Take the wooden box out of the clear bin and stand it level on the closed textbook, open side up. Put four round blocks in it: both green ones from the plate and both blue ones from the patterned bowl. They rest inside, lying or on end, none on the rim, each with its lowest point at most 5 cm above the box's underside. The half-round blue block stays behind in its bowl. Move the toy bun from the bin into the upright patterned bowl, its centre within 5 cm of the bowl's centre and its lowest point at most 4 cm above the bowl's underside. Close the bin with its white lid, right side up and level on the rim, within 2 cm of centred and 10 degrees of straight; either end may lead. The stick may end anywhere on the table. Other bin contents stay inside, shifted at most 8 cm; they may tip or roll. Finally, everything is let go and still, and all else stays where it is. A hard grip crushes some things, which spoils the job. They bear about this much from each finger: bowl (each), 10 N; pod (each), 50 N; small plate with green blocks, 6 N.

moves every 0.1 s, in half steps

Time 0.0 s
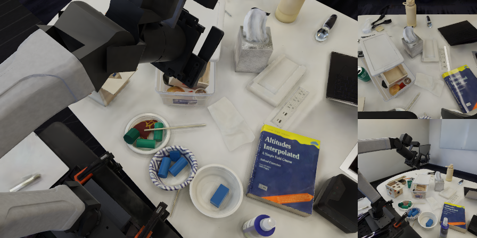C563 R505603334550563559576500435073

R495534505497504506477
R491568511495508511477
R486620515491520521489
R481666510488530533509
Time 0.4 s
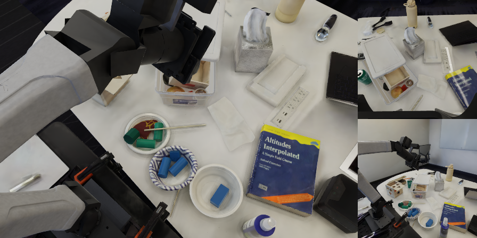C563 R504609337551563559574502433052

R481690510485538539500
R479698508485542541500
R479694506487544539500
R477692503490546537500
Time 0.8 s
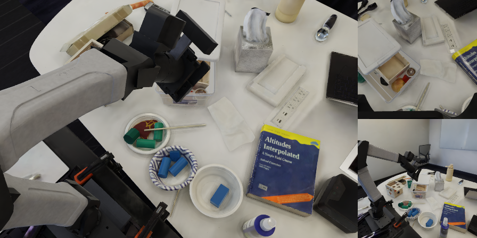C563 R503636342548573548561511422051

R476690499490546537500
R472690499488546537500
R475684503490546537500
R477676509492546535500
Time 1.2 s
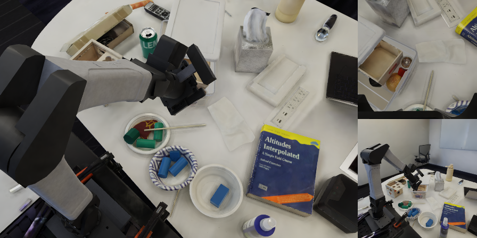C563 R501662347544581538542518411051

R479666512496542534500
R478658514497538530500
R483644508497530522500
R487630505498522516500
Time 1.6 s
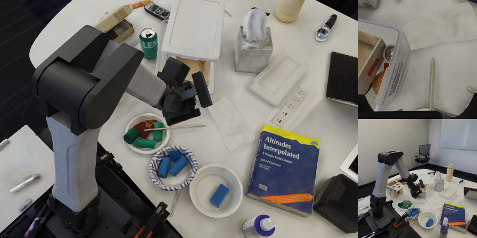C563 R499687350539587530525522406051

R490610497499514512500
R489596491497508508500
R488578481493506507500
R489564473491504507500
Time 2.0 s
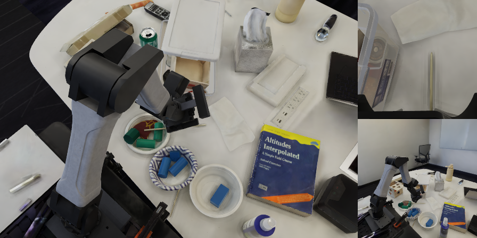C563 R499700350538588529521522405051

R491544475493504505500
R490530481496504504500
R490524481496504504500
R488524479493504505500
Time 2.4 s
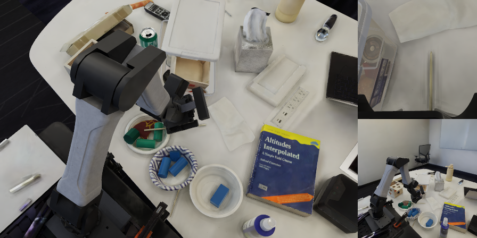C563 R499701351539587530521523405051

R489526477493504505500
R489526477493504505500
R488522479493502505500
R492514483
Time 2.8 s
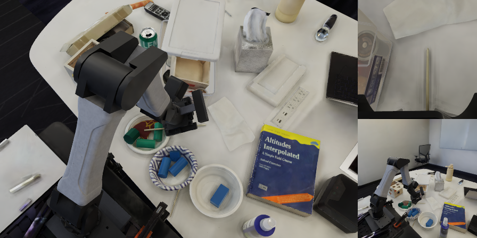C563 R498703349538588528520521404051

R495508487
R495506489
R495504489
R497502492
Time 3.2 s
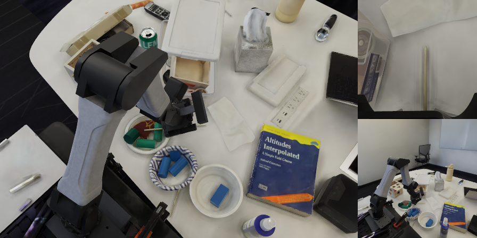C563 R498704348537589527520521404051

R500502496
hold
hold
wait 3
R500498502500500500460
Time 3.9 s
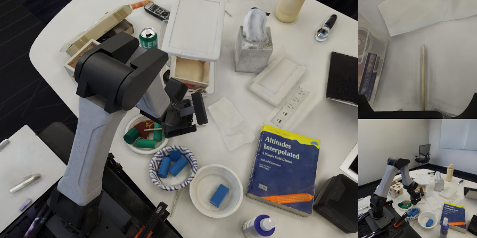C563 R498704347537589526520520404043

R500498502500500500460
R502498502500500498464
R502498504502500498486
R502498504
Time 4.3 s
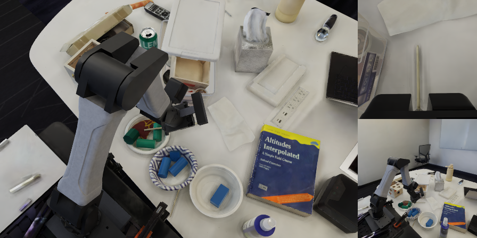C563 R498704347537589526520520404000

hold
hold
R500476502500504496500
R498456500501510494500
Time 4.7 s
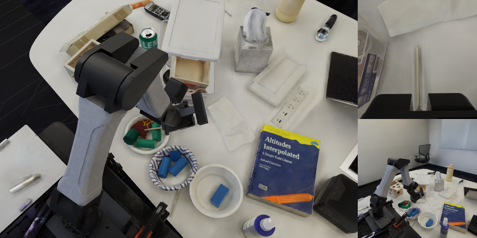C563 R498704347537589526519520404000

R537434508504522486500
R582414526511534477500
R619434532511540471500
R644458527508544469500
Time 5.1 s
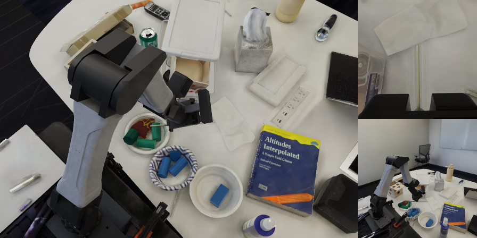C563 R507698348547586520506519402002

R627486513505538472500
R595516497498532480500
R552540488495520489498
R535542496497514492498
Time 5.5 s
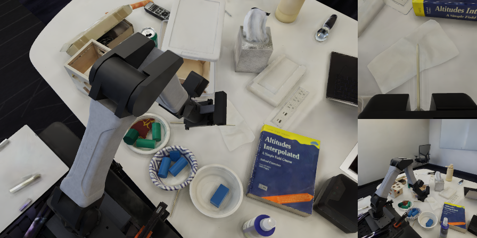C563 R520700348557582512494519402003

R528532505501508492498
R523524511503506492498
R519510510503504494498
R517500508502504496498
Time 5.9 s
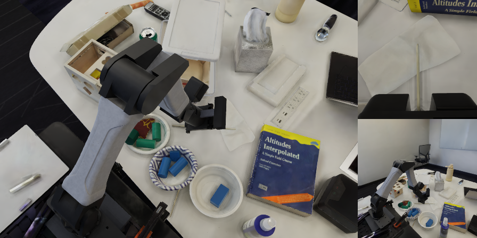C563 R521706347558581510492518402003

R517494510504504496498
R515494510504504496498
R513494508
R513496508
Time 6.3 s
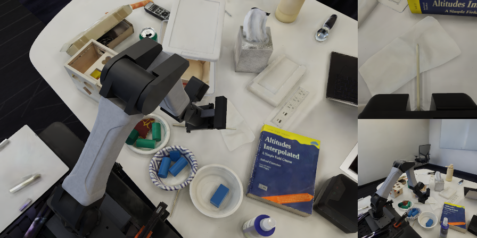C563 R522706348558580510491519402003

R511496505
R508498503
hold
hold
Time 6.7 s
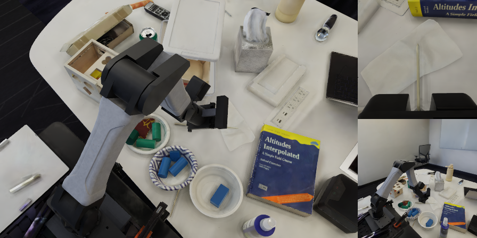C563 R523705348560580511490520403003

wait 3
R502498500500500500520
R500500500500500500520
R500500502500500500517
R500500500
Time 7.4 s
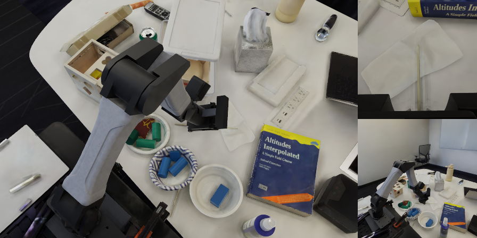C563 R523705349560580511490520403023

hold
hold
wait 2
R493478491500486500500
R488454484502472498500
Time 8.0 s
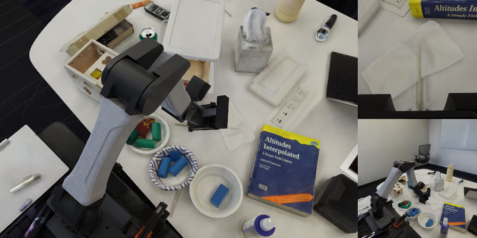C563 R524705349560579511491521403022

R484410478504444496500
R488364484509420493500
R494332501515400490500
R487326509518388488500
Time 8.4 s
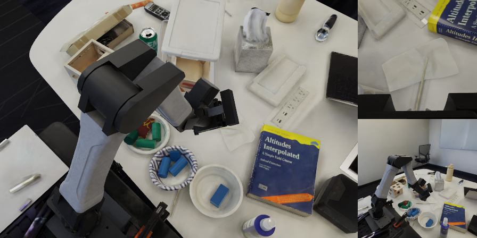C563 R525686343554577533522525406022

R469348543518378484510
R455370575520374480510
R423432608518378486505
R405468628519386488500
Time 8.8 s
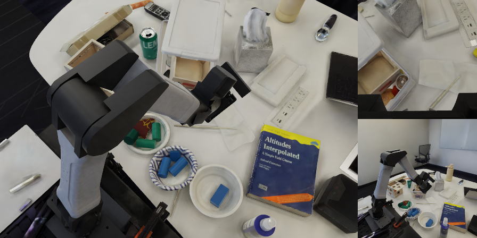C563 R521670353532571563568530433033

R398488631517398490500
R391510620513406493500
R407512606511416493500
R424502602515422492500
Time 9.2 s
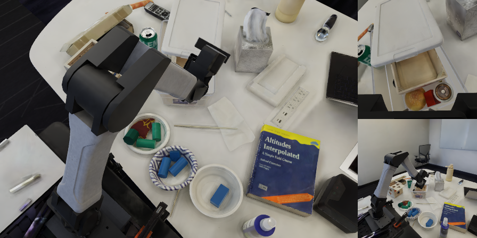C563 R507672372502567575590531470032

R444494584515438492500
R454492563513450491500
R468494535509468495500
R478496518506480497500
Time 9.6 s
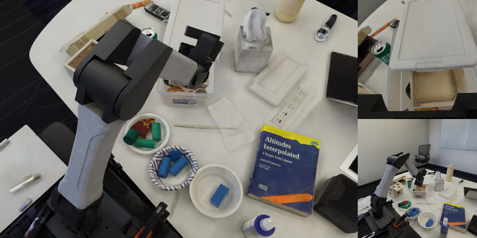C563 R503672381488563577595530491032

R481498508504486498500
R483500506502488498500
R485500506502490498500
R485500506502492498500
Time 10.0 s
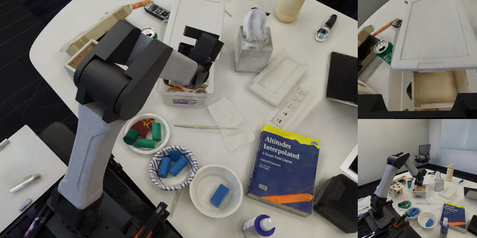C563 R502672381486562577595529494032

R485498504502492500500
R490498503
R496500502
hold
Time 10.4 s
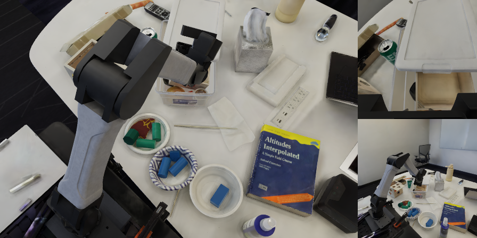C563 R501672382484562577596529497032

hold
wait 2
R498510518502504500500
R496520538502506500500
R490532553504506500500
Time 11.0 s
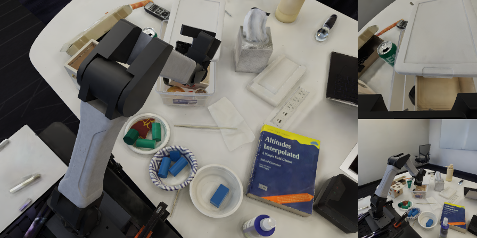C563 R500674386484560578596528498032

R485540561506506503500
R488538549504508502500
R494536536500508504500
R497530524500508502500
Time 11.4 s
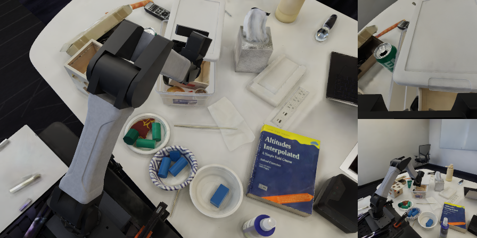C563 R497681394483558580596529500032

R501524524500508500500
R500524520500508500500
R498524518500506502500
R501516512498506502500
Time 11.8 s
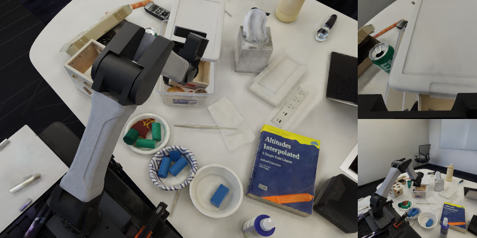C563 R496685397483558580596529500032

R503508506498506502500
R505500505500506500500
R506498503500506500500
R506500501498506500500
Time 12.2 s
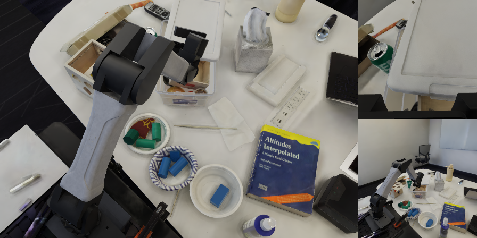C563 R496685397483558580596529499032

R504500500498506500500
R504500500
hold
hold
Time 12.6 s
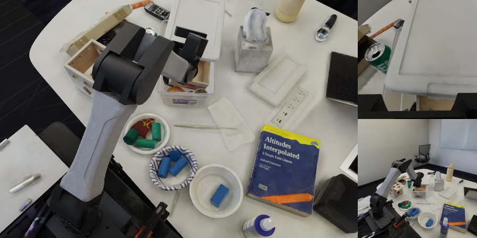C563 R496685397485559580596529497032

hold
hold
hold
R500498500502500500468
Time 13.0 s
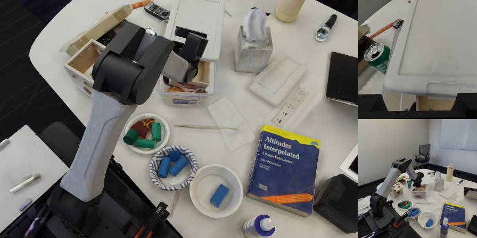C563 R497685397485558580596529497025

R500498500502500500468
R498500498500500502483
R498502496
R500502496
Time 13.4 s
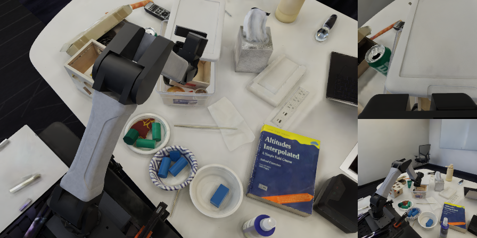C563 R496685398485558580596529497002

R500502496
R499484506495500489498
R498466516494500479498
R498460520489502471498
R499454524488502464498
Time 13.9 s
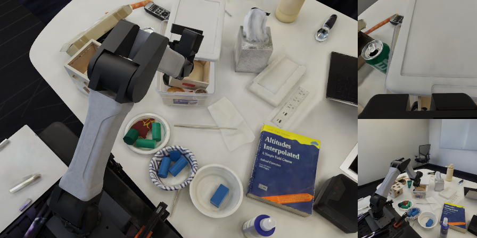C563 R495686397488563577597525494003

R501448528486500462498
R505444529486498462498
R508456521480496467498
R513468512475496471498
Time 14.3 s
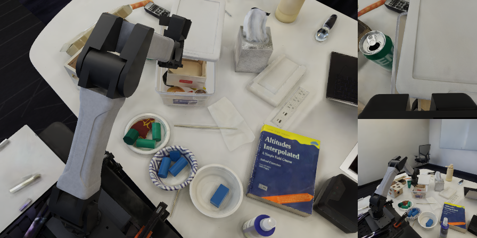C563 R491684398496577564599511494003

R519464506475496477498
R524466501472496479498
R523468495470494482498
R521472488467494486498
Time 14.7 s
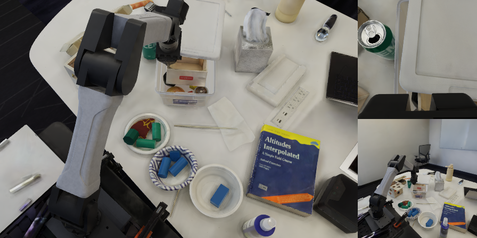C563 R492680394498589545600505494003

R518472484467494490498
R514470485469492490498
R512468479473494491498
R513466473475494491498
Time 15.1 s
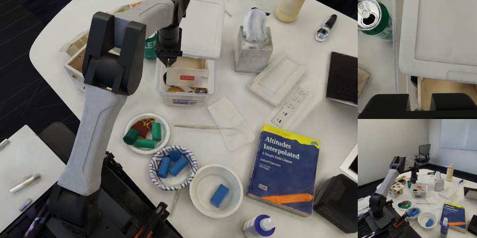C563 R492676388498596526600504495003

R517460456479496493498
R521456444483498492498
R519444442499498494498
R519422442511498495498
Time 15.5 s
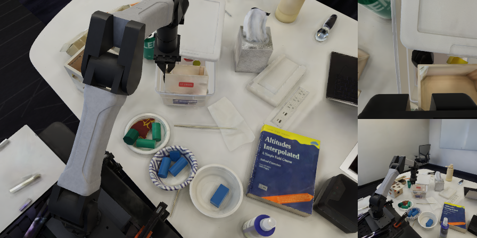C563 R491674377497599512600504496003

R526388453535500494498
R531366461553500492498
R548382447559506491498
R562406431557510491498
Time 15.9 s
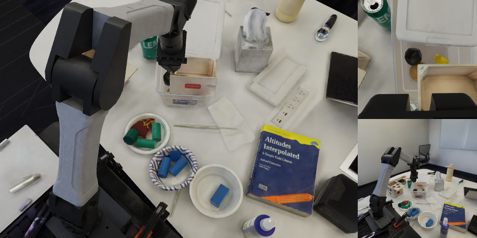C563 R496661371502594534600500493003

R585456407541522493498
R599496391527532497498
R608516388519536496498
R609516390517534494498
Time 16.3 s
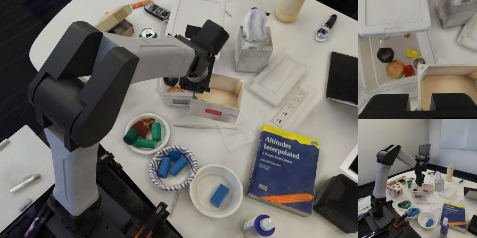C563 R515661352515586549596500470003

R609520394517532492498
R610524400517528492498
R624512408517526490498
R636506417518524488498
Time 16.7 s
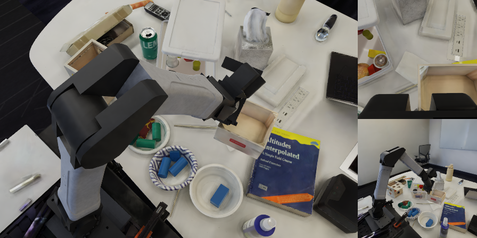C563 R536666335530580551587499450003

R635522417515522490498
R633530417515520492498
R630528419513518489498
R630526421512516487498
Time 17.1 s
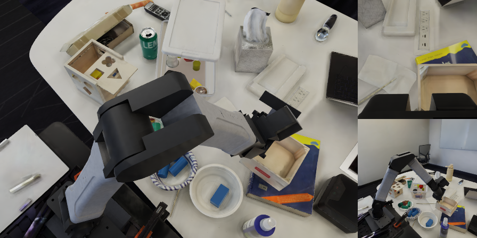C563 R556674319540577549577501436003

R605526446510510487498
R580528469509504489498
R543536493507496493498
R524542505505494495498
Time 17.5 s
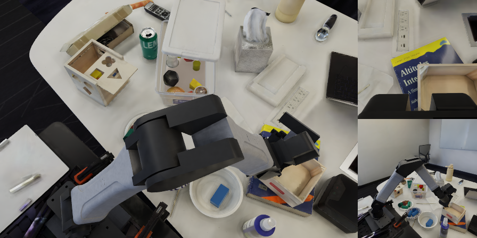C563 R566681312545575549572501431003

R513534506503494494498
R514526504503494494498
R514510502503494494498
R512502501500494496498
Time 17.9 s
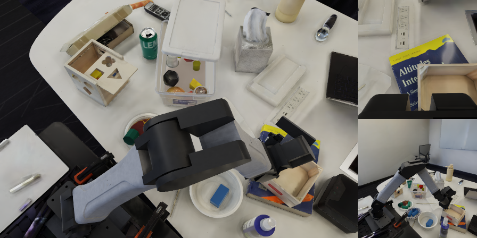C563 R567686313546574550573501432003

R510500501
R510500501
R510498501
R510498501
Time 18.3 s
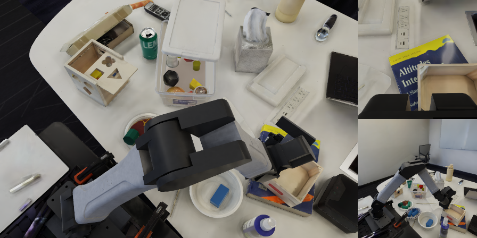C563 R567686313545574550574500433003

R508498501
R506498499
R504498498
R502498498
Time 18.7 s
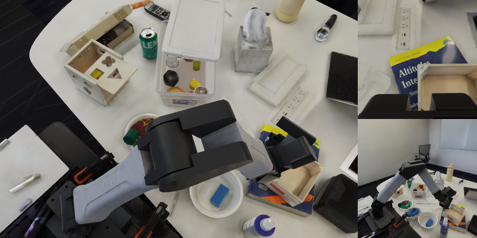C563 R568687313545573551575500434003

hold
hold
R502498500500502498538
R502498500500502498538
R502498500500502500530
